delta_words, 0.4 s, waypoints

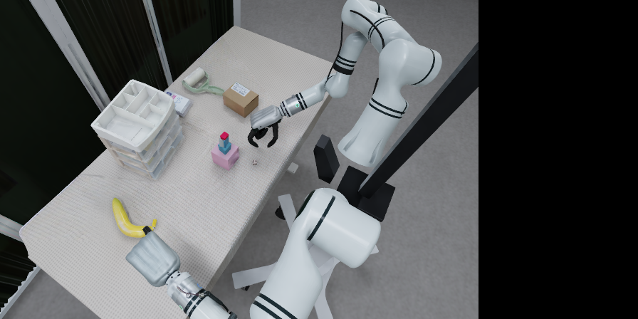R 81 847 564, -1 67 -74, -100 -5 -3, 31, tips -17 93 118, -34 120 141, -33 83 87, -45 85 69, -60 80 59. L -204 733 197, -18 84 52, -67 -49 56, 37, tips -11 93 120, 6 124 147, 14 81 85, 30 86 76, 47 83 69. Camera 915, 0 86 51, 100 0 0

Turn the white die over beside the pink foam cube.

R left 6 down 14 near 14 tipnear 1 ccw 2 tipright 2 close 1 L left 9 down 1 near 21 tipaway 2 ccw 4 tipleft 1 open 6t500500499i500499500
